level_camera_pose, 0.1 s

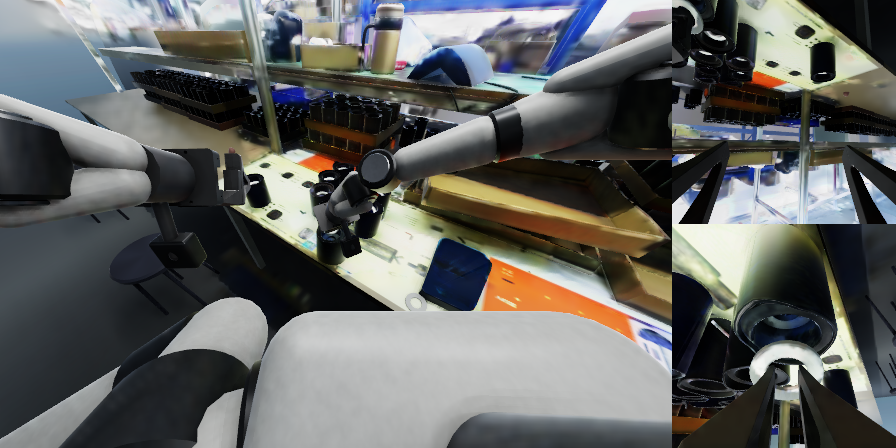R -17 387 372, -20 88 43, -91 0 -42, 18. L -194 176 260, -2 63 78, -100 0 -2, 89. Base. Camera 537, 0 72 69, 100 1 0
R496597343480588543409500458018 L451544315498563578400500498089 B500500500

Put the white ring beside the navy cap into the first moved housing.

R496599342481588542409500458028
